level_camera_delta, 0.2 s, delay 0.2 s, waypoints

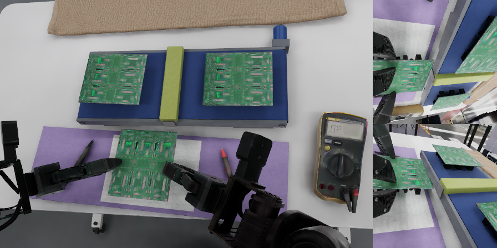R -148 686 170, -65 56 51, 62 78 -7, 12. L -270 689 183, 76 56 34, 61 -79 -8, 15. Camera 752, -16 92 35, 99 17 0

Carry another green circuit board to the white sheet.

R499520501500500500488 L501518499499500499485
